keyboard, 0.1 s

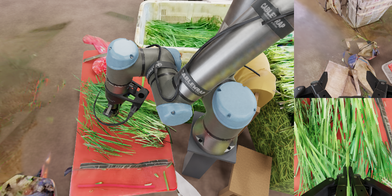R -112 659 381, -17 99 0, -42 -7 -90, 7. L -322 266 -338, -47 87 14, 29 1 96, 87. Camera 1120, 0 83 56, 100 -1 0

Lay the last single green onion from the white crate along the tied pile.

R> f3 z12
